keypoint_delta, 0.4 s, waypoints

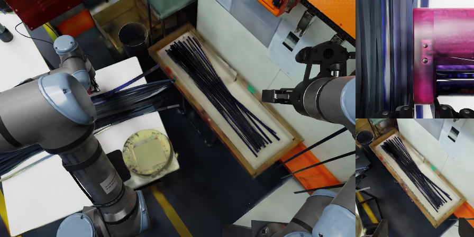R 248 559 274, 1 88 47, 100 2 -5, 88. L -411 995 544, 0 100 0, -38 0 92, 23. Camera 1072, -4 93 36, 100 4 0

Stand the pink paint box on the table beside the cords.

L394517522510501478492501521
